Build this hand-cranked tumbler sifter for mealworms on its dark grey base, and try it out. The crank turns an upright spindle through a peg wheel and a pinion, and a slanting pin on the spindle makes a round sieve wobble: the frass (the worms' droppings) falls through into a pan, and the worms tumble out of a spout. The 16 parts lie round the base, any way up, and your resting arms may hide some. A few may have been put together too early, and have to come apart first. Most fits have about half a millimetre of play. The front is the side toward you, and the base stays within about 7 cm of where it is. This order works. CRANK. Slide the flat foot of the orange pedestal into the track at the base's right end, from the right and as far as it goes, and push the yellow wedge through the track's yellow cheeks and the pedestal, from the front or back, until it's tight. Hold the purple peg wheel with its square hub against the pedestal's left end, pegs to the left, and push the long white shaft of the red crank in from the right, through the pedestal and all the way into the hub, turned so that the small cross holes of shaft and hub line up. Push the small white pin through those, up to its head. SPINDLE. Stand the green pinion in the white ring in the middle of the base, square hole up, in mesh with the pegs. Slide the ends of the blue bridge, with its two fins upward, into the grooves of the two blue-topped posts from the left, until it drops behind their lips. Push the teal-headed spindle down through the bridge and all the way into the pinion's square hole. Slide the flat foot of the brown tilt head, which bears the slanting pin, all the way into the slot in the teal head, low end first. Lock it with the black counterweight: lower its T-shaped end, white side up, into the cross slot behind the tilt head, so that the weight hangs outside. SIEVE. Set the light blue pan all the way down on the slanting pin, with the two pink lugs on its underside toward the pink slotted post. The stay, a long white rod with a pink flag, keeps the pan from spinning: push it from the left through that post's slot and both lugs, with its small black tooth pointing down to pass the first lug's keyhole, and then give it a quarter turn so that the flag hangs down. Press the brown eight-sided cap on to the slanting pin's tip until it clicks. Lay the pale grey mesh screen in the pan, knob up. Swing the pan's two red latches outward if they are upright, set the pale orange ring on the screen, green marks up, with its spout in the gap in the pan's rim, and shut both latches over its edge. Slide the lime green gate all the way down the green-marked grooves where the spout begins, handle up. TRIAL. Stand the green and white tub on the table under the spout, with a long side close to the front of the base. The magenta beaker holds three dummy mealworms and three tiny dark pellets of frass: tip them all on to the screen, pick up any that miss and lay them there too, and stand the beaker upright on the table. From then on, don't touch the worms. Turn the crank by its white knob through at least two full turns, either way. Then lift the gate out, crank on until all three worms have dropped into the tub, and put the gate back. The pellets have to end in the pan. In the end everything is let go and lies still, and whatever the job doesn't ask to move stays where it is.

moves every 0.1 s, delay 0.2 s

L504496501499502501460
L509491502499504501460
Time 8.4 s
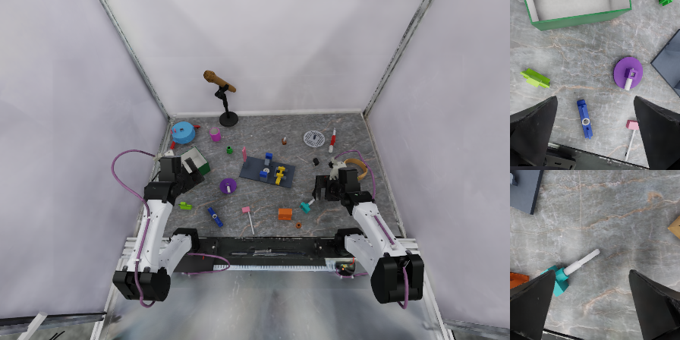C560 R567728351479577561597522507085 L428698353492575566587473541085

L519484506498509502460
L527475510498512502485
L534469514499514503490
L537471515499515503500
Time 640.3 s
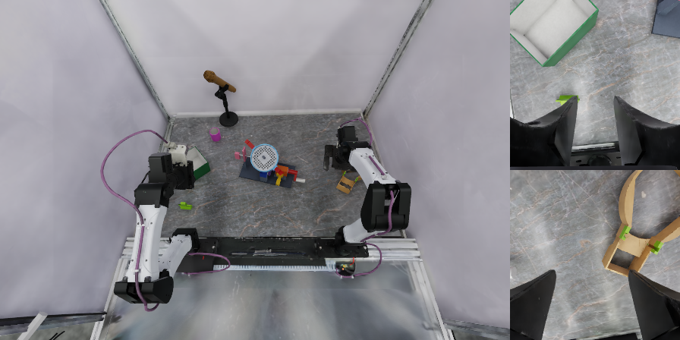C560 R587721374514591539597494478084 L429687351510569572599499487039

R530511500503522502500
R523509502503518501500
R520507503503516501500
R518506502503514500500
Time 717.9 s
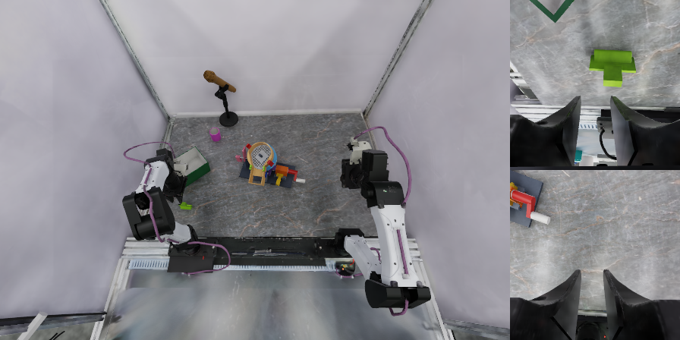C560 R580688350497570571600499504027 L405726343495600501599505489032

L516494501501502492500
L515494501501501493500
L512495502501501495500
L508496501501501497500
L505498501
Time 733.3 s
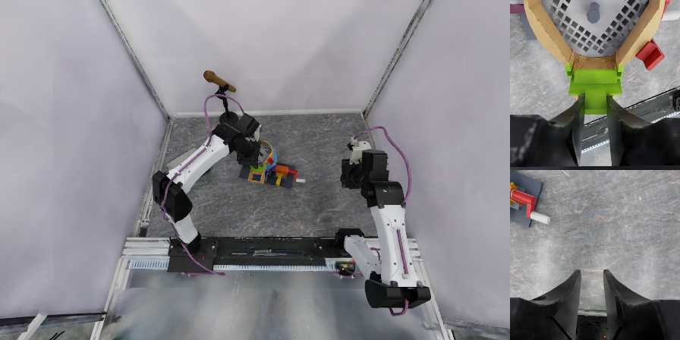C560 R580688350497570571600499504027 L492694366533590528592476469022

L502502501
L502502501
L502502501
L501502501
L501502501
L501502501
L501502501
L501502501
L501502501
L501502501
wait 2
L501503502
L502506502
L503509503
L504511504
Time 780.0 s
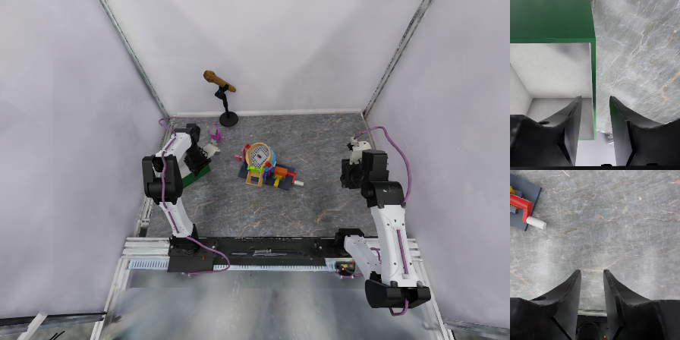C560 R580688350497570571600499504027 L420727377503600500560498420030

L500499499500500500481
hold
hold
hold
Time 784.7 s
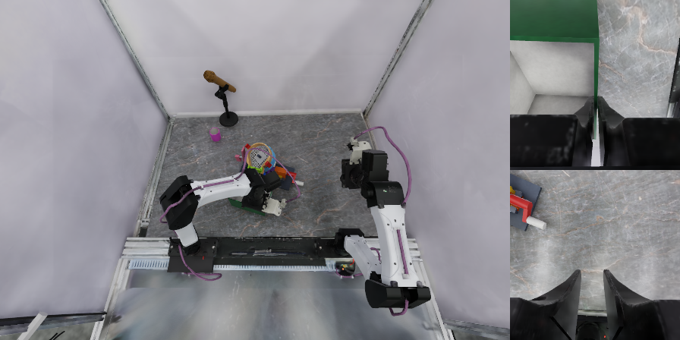C560 R580688350497570571600499504027 L482725334500600498466498406003

L505498507503500499497
L505498507503500499497
L505498506503500499497
L504498506
L504498506
L504498506
L504498506
L504498506
L504498505
L504498505
L504498505
L504498505
L503498504
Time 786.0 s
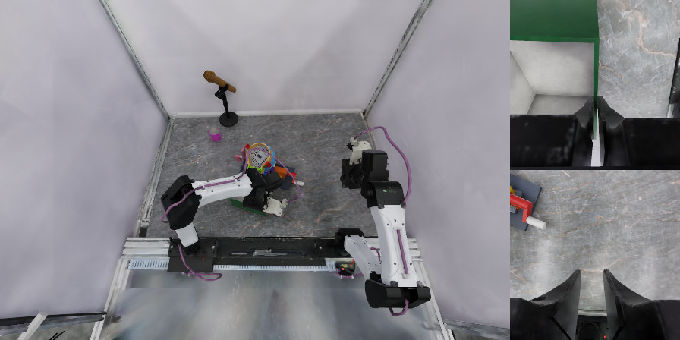C560 R580688350497570571600499504027 L483725334500600498466498406003

L502498502
L501498501
L500498501
L500498501
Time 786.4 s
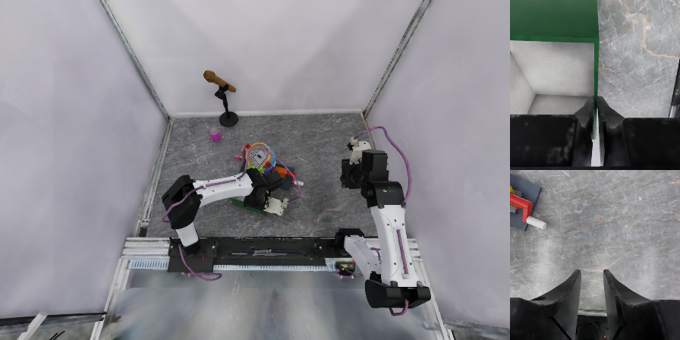C560 R580688350497570571600499504027 L484726335501600499466499406003

L500498501
L500498501
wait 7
L501500501
L503501503
L504501503
L505502504500499501497
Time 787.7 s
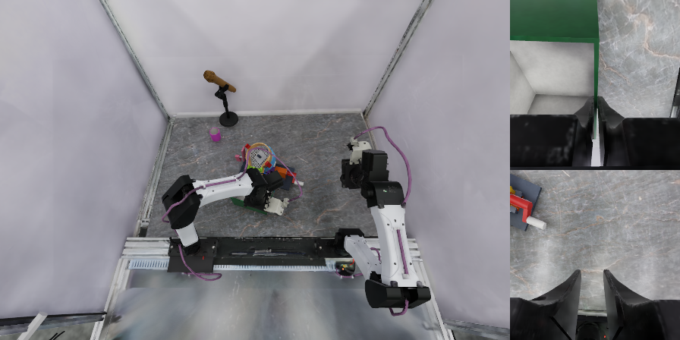C560 R580688350497570571600499504027 L485725335501600500466500406003

L504504504
L504507504
L503509503500499501497
L502509502
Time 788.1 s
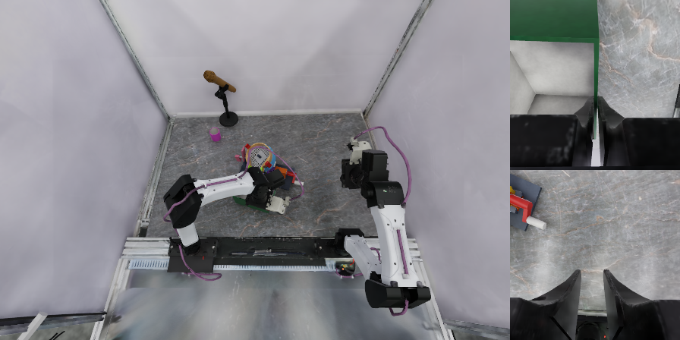C560 R580688350497570571600499504027 L487725336502600500466501406003

L500510501
L498512500499499501497
L496514498
L493516497498499503497
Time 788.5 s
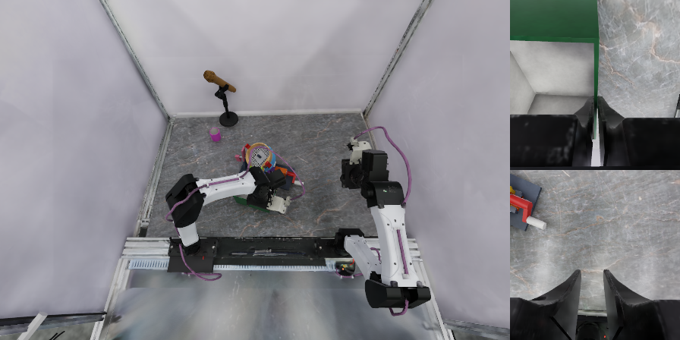C560 R580688350497570571600499504027 L487725337502600501466501406003

L494513497498499503497
L495510497498499503497
L496508497498499503497
L496507497498499502497
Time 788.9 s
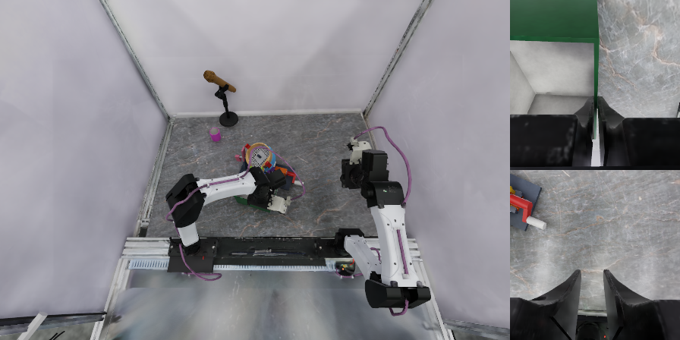C560 R580688350497570571600499504027 L488726337503600501466502406003

L496507498
L496507498
L496507497
L496507497
L496507498
L496507497
L496507498
L496506497
L497506497
L497505497
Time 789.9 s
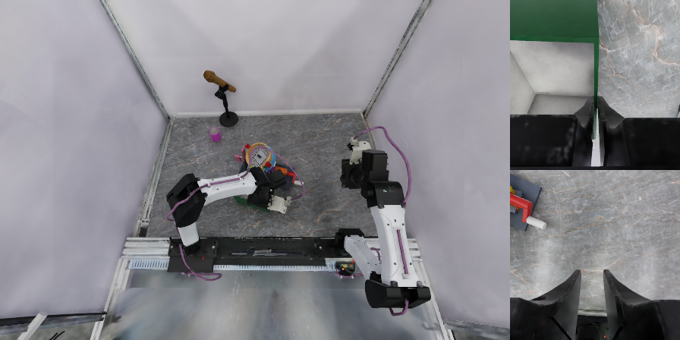C560 R580688350497570571600499504027 L488726337502600501466502406003

L497505497
L497504497
L500500500500500500497
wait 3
L500500499
L501499498
L501499498
L501499498
L500500499
L500500500
L500500500500500500523
L500500500500500500523
L500500500500500500520
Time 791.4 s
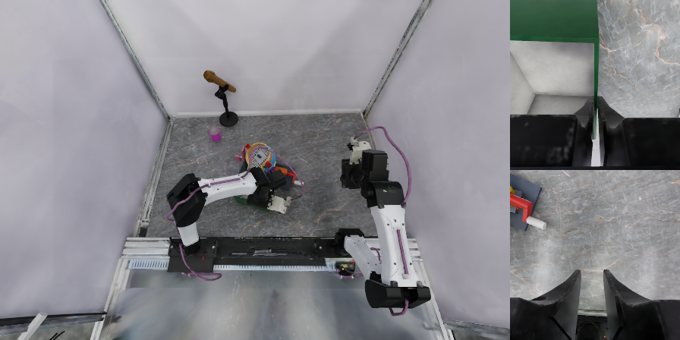C560 R580688350497570571600499504027 L488727338501600502466502406004

hold
hold
hold
hold
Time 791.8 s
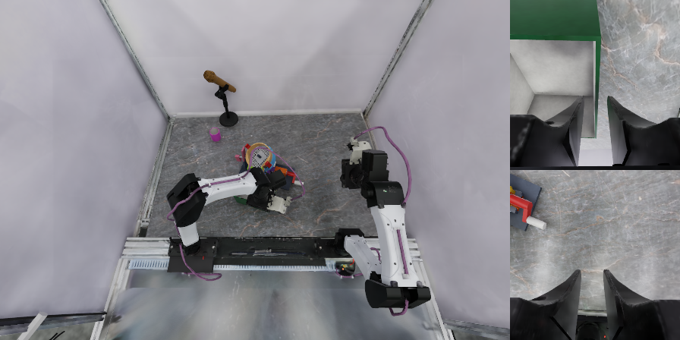C560 R580688350497570571600499504027 L487727338501600502466502406025

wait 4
L501493500
L501486499501500498500
L501478498
L503470498
L502459499501500497500
L501450501501499496500
L495444500500496494500
L489442497499494493500
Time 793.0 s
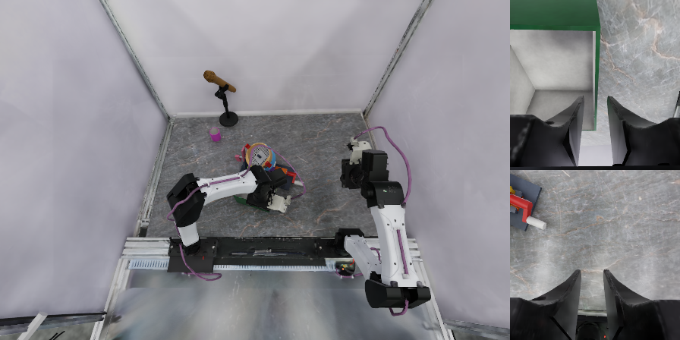C560 R580688350497570571600499504027 L487723338500600501466501406025

L479442498499490491540
L473444498500487489540
L467452498500483488537
L465459498500481487510
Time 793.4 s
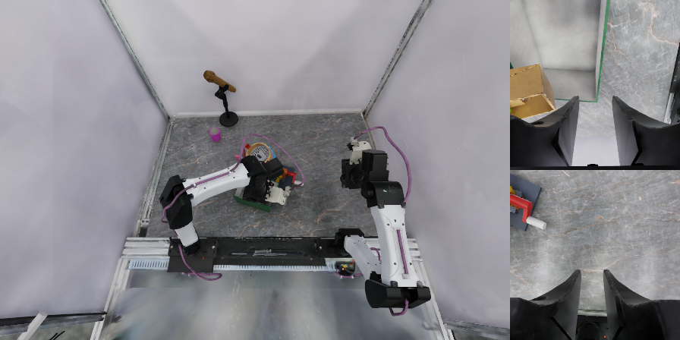C560 R580688350497570571600499504027 L485709339505600503473504404050

L471464502501480485506
L476470505501480483500
L481476506502480482500
L484479508502479481500
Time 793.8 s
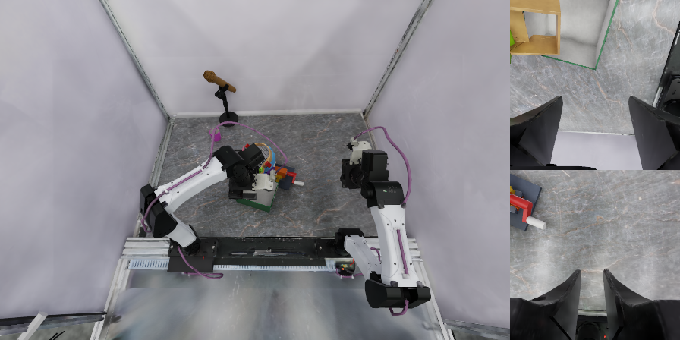C560 R580688350497570571600499504027 L474697342516598508493509401073

L490480512504480480500
L494480517506480479500
L498481523507480478500
L500483527508481478500
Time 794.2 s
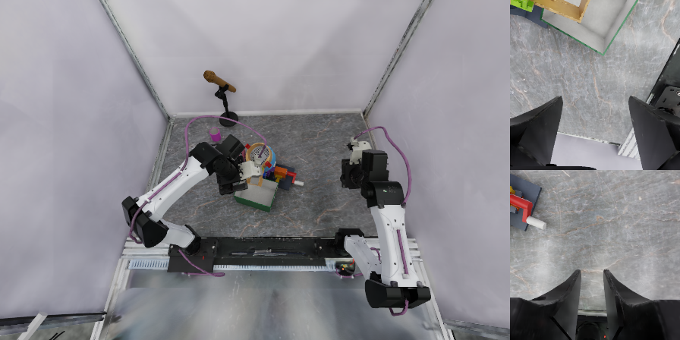C560 R580688350497570571600499504027 L467692346527595516517511402073

L502483534509481478500
L504483539511482477500
L506486545511483478500
L507488549512484479500
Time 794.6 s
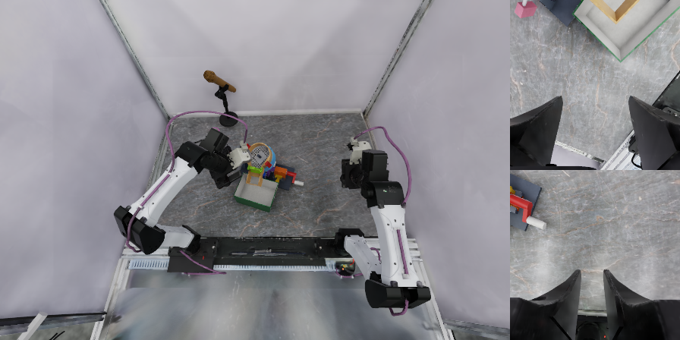C560 R580688350497570571600499504027 L463690353536589528540512409073

L509488541511489482500
L509489544512490483500
L507492547511491483500
L505493549511491484500
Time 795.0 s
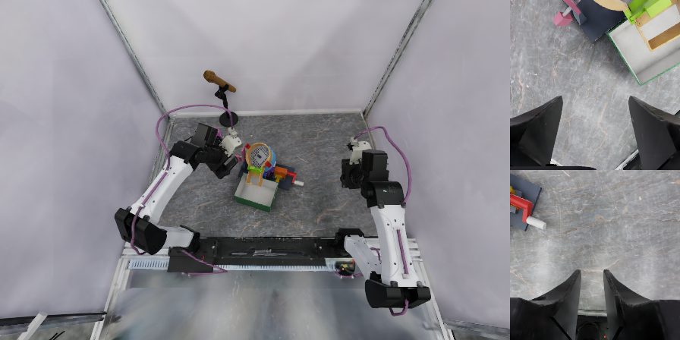C560 R580688350497570571600499504027 L461689365541581541558512419073

L503494552512491484500
L503493553513492484500
L503492554514492484500
L500494556515492485500
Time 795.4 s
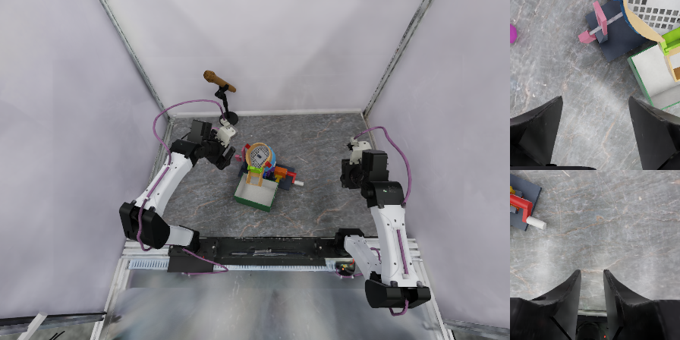C560 R580688350497570571600499504027 L460691377544574551568510428073

L499494556515493485500
L497495556516494486500
L500491543514496488500
L499492542515497489500
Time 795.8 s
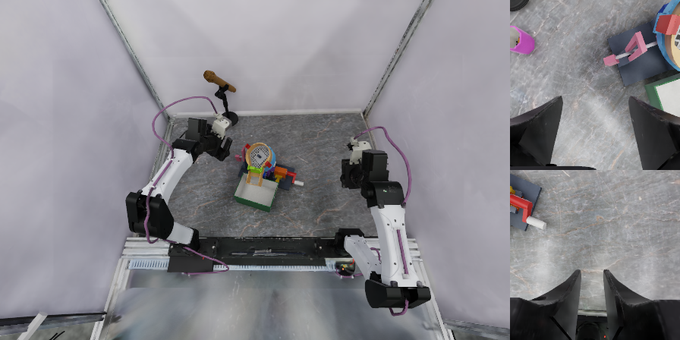C560 R580688350497570571600499504027 L457695391544566561577507436073

L498493542515497489500
L494496549516496489500
L496496539513497491500
L495497538514498491500
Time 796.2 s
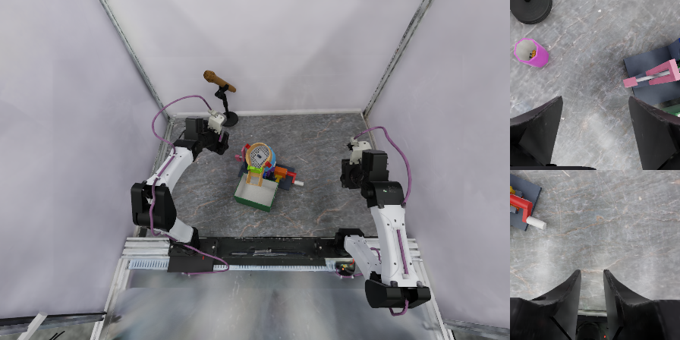C560 R580688350497570571600499504027 L454698402545558569582505442073

L494496538515498491500
L490499543517497490500
L485507544516497490500
L485509541516497491500
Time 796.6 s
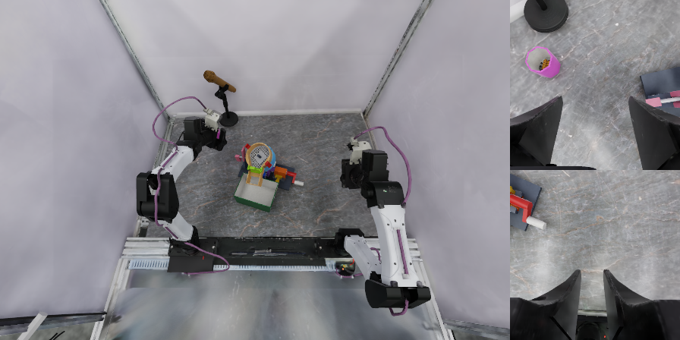C560 R580688350497570571600499504027 L450704412543551574585504448073

L487505539517498491500
L487504536519498492500
L487505533520499492500
L487504529519499493500
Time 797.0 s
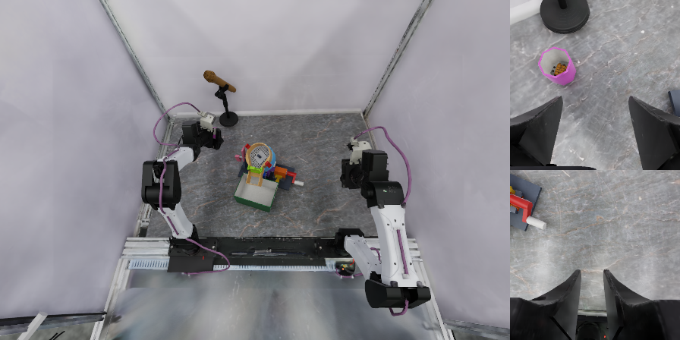C560 R580688350497570571600499504027 L443714421541544580589501454073

L486507526518499493500
L487505523518500494500
L490502519518501495500
L493501515517501496500
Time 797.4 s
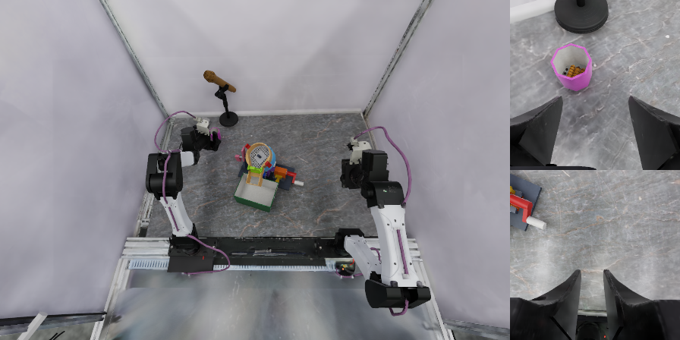C560 R580688350497570571600499504027 L437725428539535585591499459073

L496497512516501496500
L498493510515502497500
L498491509514502498500
L498490507512502498500
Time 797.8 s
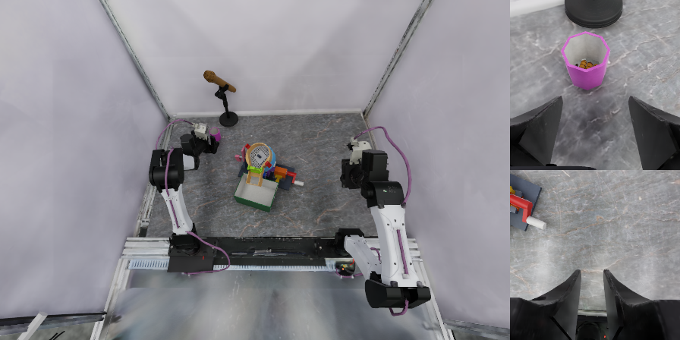C560 R580688350497570571600499504027 L434733430538528588592498461073

L499490506511502498500
L500491505510502499500
L501490504509502499500
L502486507509502500500
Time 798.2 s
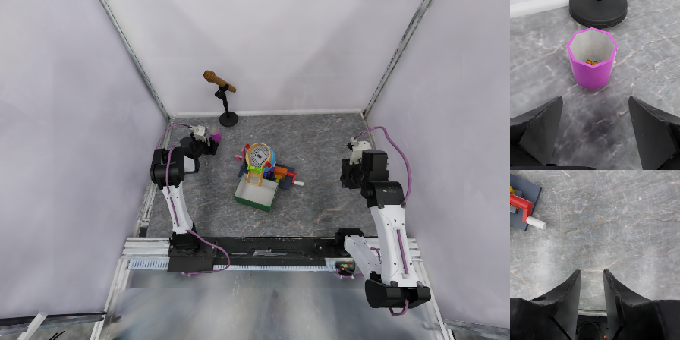C560 R580688350497570571600499504027 L432735431538523589592498461073

L502481510509501500500
L502481510509501501500
L501481510508501500500
L502482509508501501500
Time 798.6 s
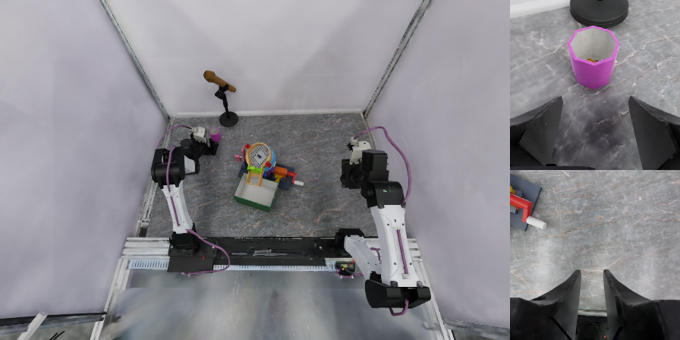C560 R580688350497570571600499504027 L432736431538522590592498461073

L502482509508501501500
L501482509508501501500
L501482509508501501500
L502483509507501500500
L502486507506501500500
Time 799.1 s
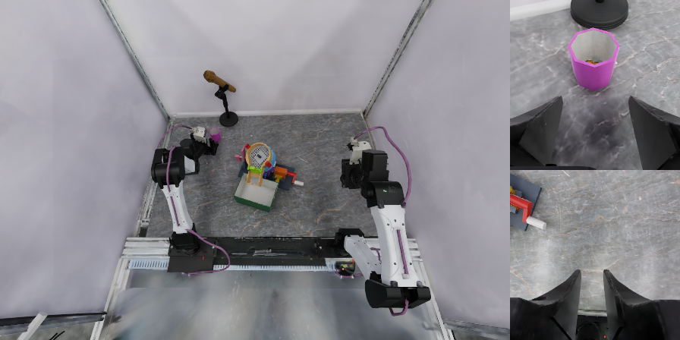C560 R580688350497570571600499504027 L432735431538521590592499461073

L502490506504501500500
L501495502
L501500500
L501502499
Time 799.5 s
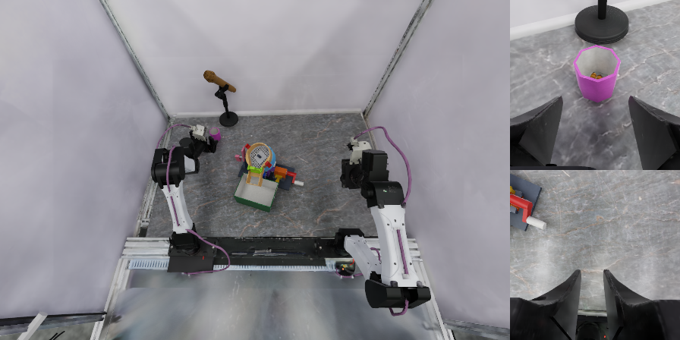C560 R580688350497570571600499504027 L432731434538515591592502461073

L502503499
L502503499
L501502499
hold
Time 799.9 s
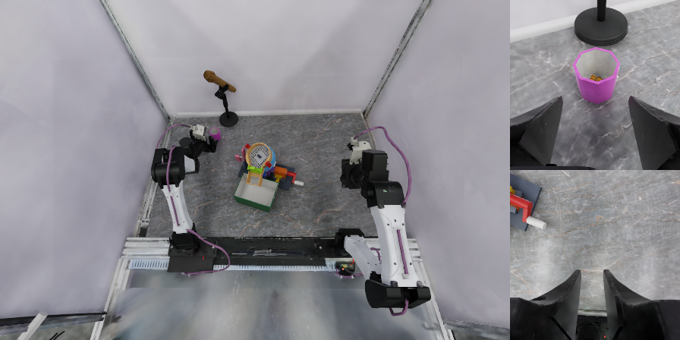C560 R580688350497570571600499504027 L432731434538515591592502461073

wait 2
L503498502500496500500
L507496504501492500500
L508495505501484500500
L510493506501478500500
L507493508502474499500
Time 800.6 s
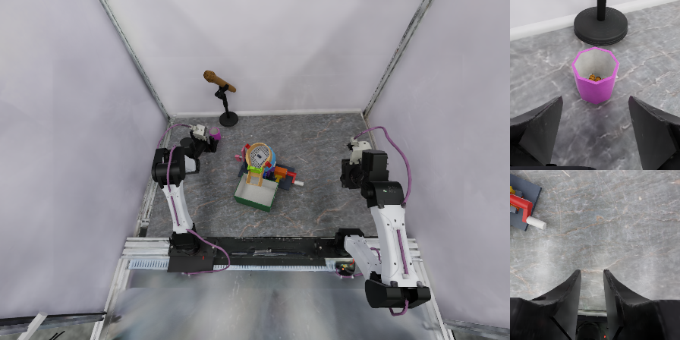C560 R580688350497570571600499504027 L433732434536515592593501463073

L501493510502470499500
L494496511502470499500
L490499512501471499500
L486500517500478499500
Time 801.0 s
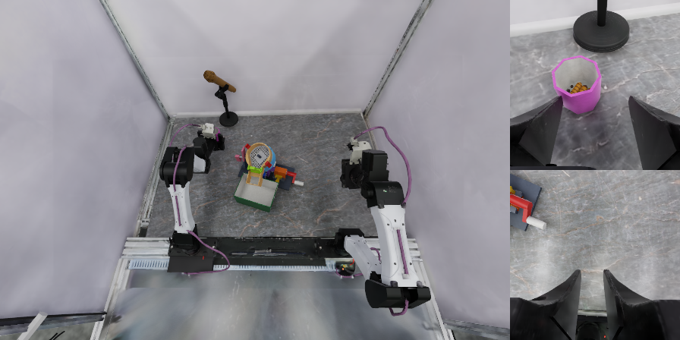C560 R580688350497570571600499504027 L440732436520516597598501479073

L483503518500483500500
L482504517499488500500
L487506510498491501500
L489507507497494501500
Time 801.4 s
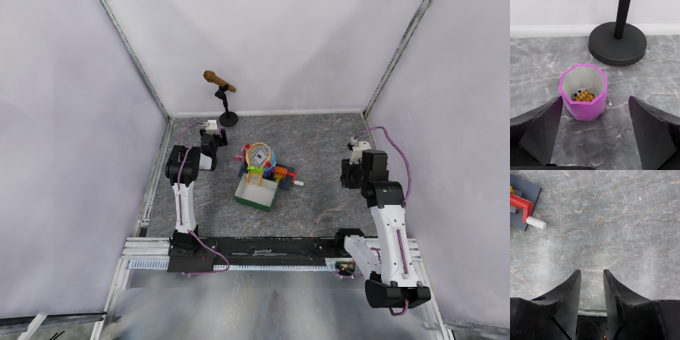C560 R580688350497570571600499504027 L440730442504513599600501496073

L491506506498496501500
L491505508498497501500
L491505506499497501500
L491507501498497501500
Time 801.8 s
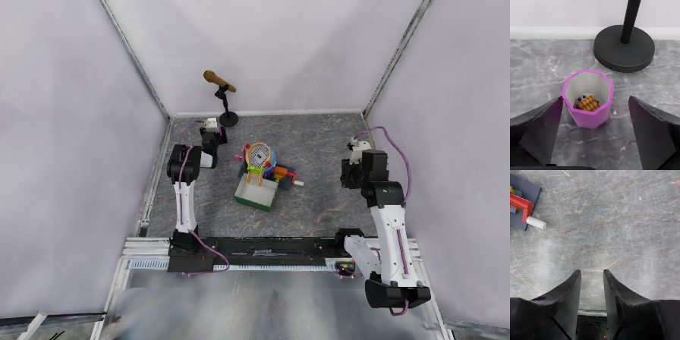C560 R580688350497570571600499504027 L439731445501514599600501499073

L492508497498497501500
L492509494498497500500
L492508495498497500500
L492509495498497500500
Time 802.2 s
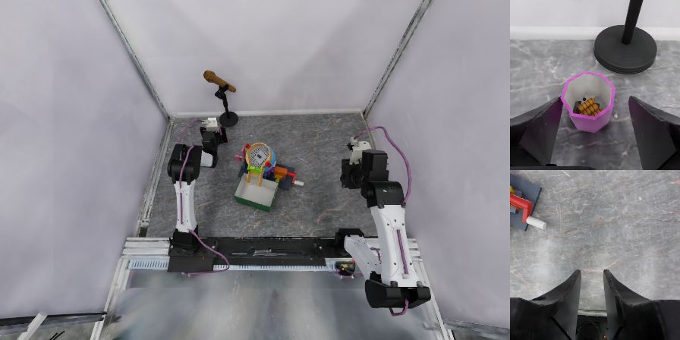C560 R580688350497570571600499504027 L439732446501514599600501499073

L492508495498497501500
L492509495498497501500
L492508495498497501500
L492508495498497501500
L492508495498498501500
L493507495
L495505497
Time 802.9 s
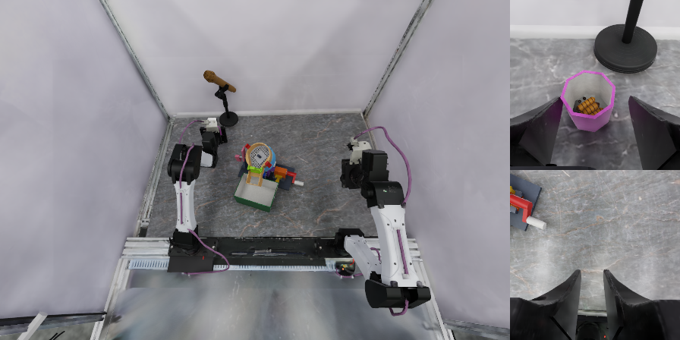C560 R580688350497570571600499504027 L439733446501515599600500499073

L498501499
hold
L501498500
L501498500
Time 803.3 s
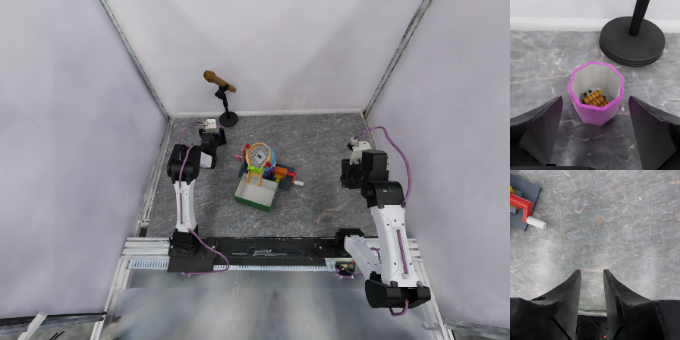C560 R580688350497570571600499504027 L437735445499516599600501500073

L501498500
L501498500
L501498500
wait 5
L501499500500500500460
L500499500500500500460
L500499500500500500460
L500499500500500500460
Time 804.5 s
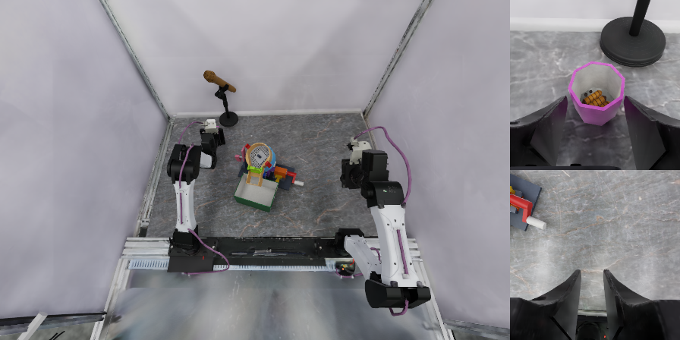C560 R580688350497570571600499504027 L437734445499516599600501501058

L500499501500500500460
L500499500500500500460
hold
hold
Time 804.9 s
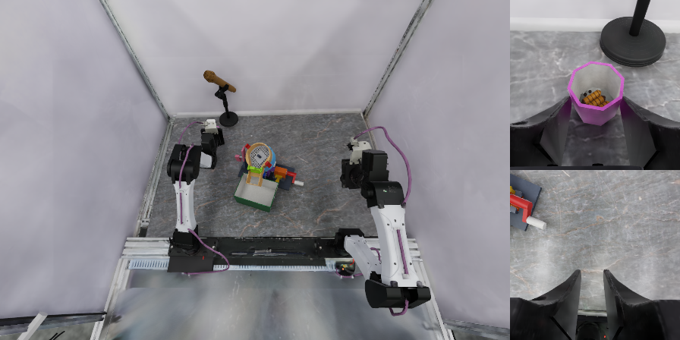C560 R580688350497570571600499504027 L437734445499516599600501501053

hold
hold
L500499500500500500521
L500499500500500500521
L500499500500500500520
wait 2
